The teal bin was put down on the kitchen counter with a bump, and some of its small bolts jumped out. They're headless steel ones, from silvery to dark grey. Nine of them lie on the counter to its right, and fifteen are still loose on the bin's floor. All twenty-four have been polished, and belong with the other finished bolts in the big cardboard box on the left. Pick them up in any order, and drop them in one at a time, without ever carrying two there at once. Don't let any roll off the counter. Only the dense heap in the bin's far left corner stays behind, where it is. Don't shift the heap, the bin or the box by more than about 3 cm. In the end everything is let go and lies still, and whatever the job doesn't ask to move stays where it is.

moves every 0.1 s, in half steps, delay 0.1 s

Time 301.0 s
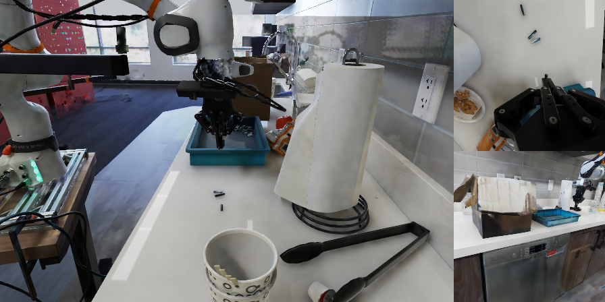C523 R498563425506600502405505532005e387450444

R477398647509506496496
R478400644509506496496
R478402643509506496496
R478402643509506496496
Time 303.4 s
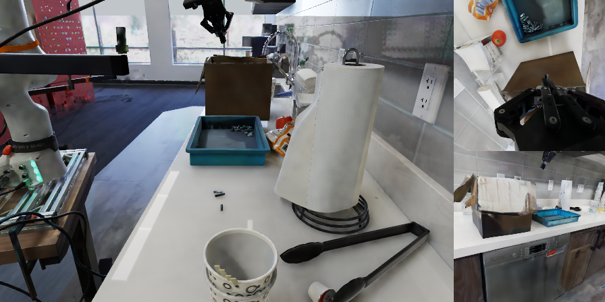C523 R499503536531593522409522535005e371443468

R514484609509502496496
R516484605509504496496
R516484607508504499496
R516484607508504499496
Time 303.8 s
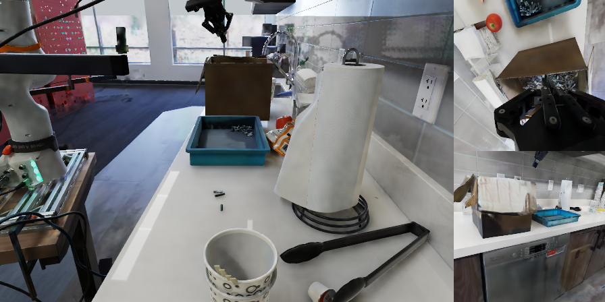C523 R500503550533591524410523536005e377445469

R516484607508502499496
R516486607510502498496
R517486601510504500496
R517486590508504500496
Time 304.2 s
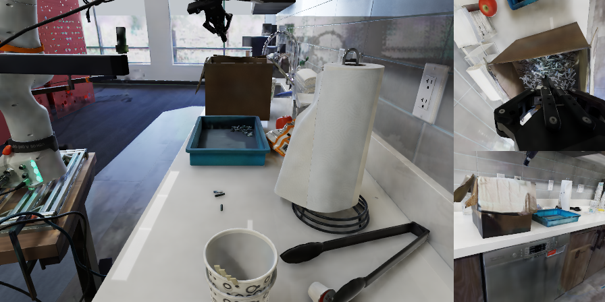C523 R500503564535590526410525536005e384448472

R518484576506504501496
R518484562506504501496
R517486548504504501496
R515486536503506504496
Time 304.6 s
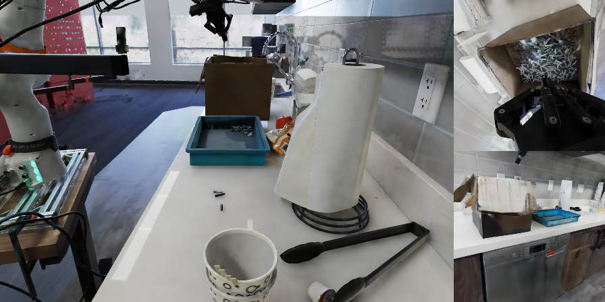C523 R501503576537588529410526536005e389452475

R513486528503506504496
R510486522501506504496
R507488517501506504496
R507488515499506504496
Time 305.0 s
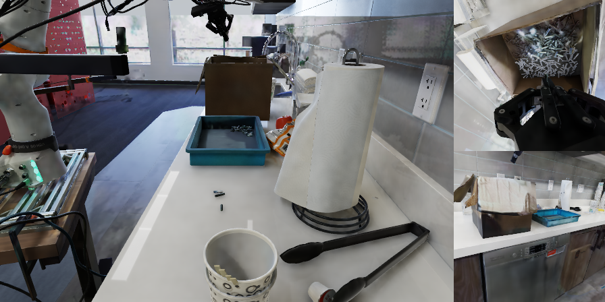C523 R502502581537588531410526536005e392454477

R505490513499506504496
R506490509499506504496
R505490503499506504496
R506490497499506504496
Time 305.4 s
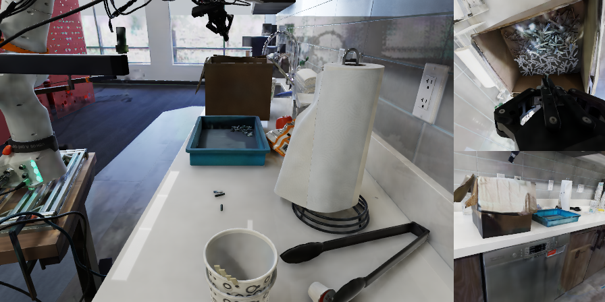C523 R502502584538587531410526536005e393455478

R505488495497506505496
R503488493497506505496
R503490493497506505496
R501492496499506504496
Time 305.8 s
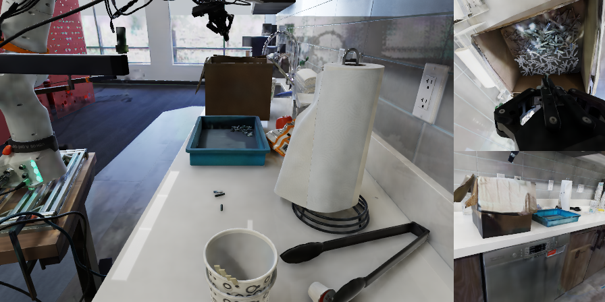C523 R502502584537588530410525537005e394456479

R502494498
hold
hold
hold
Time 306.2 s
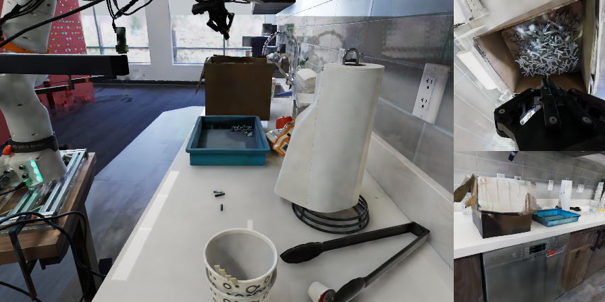C523 R503501583537588529411524539005e394456480

hold
hold
hold
hold
R499500492498498500516
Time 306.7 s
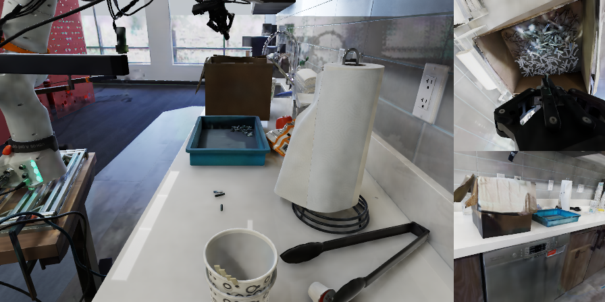C523 R503501584536588529411524539005e395457480

R499500484498498500516
R498504456496496501514
R499506427494494503505
R494512401494494503500
